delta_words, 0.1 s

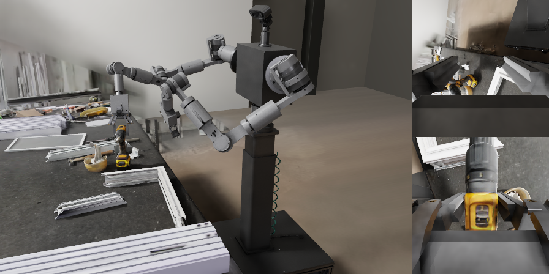R -441 666 1871, 3 96 -29, -100 1 -10, 50. L -168 582 1704, -4 70 71, 45 65 -61, 74. Base. Camera 864, 0 34 94, 100 0 0

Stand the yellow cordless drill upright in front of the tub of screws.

R left 1 down 8 near 1 tipaway 0 close 41 L right 0 tipaway 0 B500500500
